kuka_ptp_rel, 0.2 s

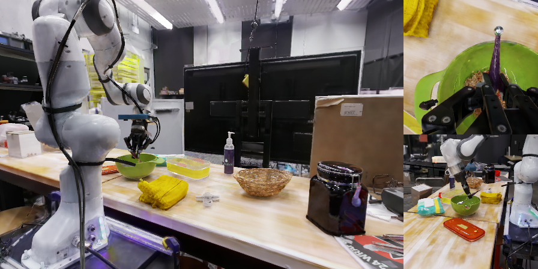R joints 11 -11 5 -143 -1 109 0, 324 87 107, -38 -13 -92, -28 96 -2, 16. Camera -396 -593 340, 89 43 -14, 43 -90 0

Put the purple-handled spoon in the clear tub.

PTP_REL {A1 -1.88, A2 -0.76, A3 -0.69, A4 3.31, A5 0.05, A6 -3.74, A7 5.59}
GRIP(0.0)
